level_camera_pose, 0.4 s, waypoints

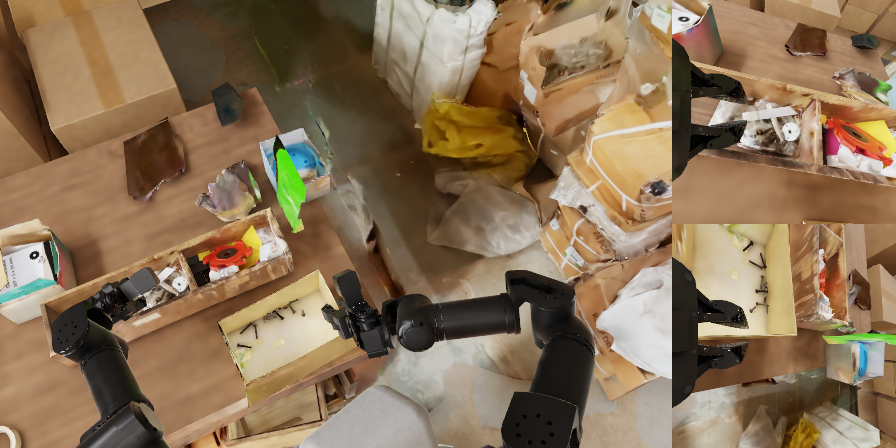R -6 1262 440, -32 78 53, 89 6 46, 22. L -497 1256 470, 0 86 51, 56 42 -71, 27. Camera 2140, 0 88 47, 100 0 0
R498815360468578553589506546022 L376814367500586551556542429027

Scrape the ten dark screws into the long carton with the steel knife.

R499815361468578553589505545030 L376814367500587550556541428036
